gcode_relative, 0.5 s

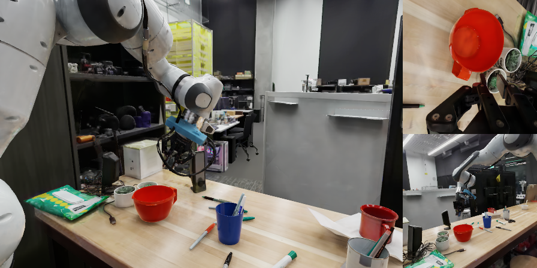R 582 156 164, -26 40 -88, -28 84 46, 24. Camera -50 -390 437, 83 53 -19, 54 -84 0

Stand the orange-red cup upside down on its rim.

G91 G1 X22.5 Y-4.2 Z-25.4 A-20.3 B8.6 C-17.1 S45.0
